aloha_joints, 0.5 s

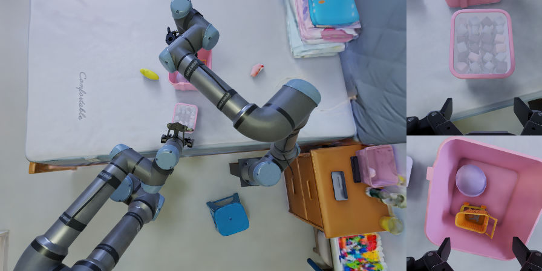R joints -51 -118 -70 -87 84 -58, 614 -46 218, 0 -15 -99, 99 13 -2, 88. L joints -127 -61 -142 -47 98 -21, 215 59 171, 34 -9 -93, -25 -97 0, 88. Camera 90 -6 1091, 13 -5 -99, -9 -100 4
[-2.213, -1.070, -2.479, -0.823, 1.706, -0.368, 1.00, -0.884, -2.058, -1.224, -1.527, 1.458, -1.017, 1.00]

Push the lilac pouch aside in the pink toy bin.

[-2.213, -1.070, -2.479, -0.823, 1.706, -0.368, 1.00, -0.855, -2.138, -1.173, -1.541, 1.458, -1.106, 1.00]
